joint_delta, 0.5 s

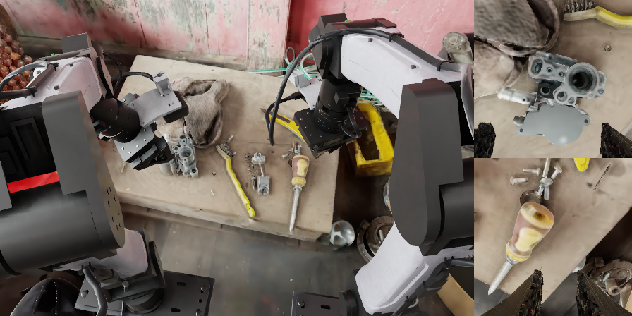R joints 17 96 66 -61 0 -14, 275 -86 85, -1 0 -100, 50 -87 0, 25. L joints 25 80 46 -49 26 74, 245 201 82, 27 -35 -90, -79 -61 1, 70. Camera -117 1 701, 49 8 -87, 15 -99 0

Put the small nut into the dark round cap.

R605524522504498602499 L547554667356488509490
